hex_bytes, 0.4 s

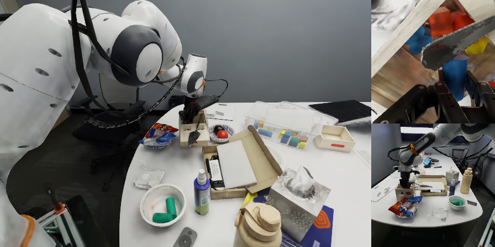R -8 500 795, -14 99 9, -70 -4 -71, 31. Camera 602, -2 54 84, 100 5 0

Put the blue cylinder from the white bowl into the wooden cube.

830805891804800802FF3
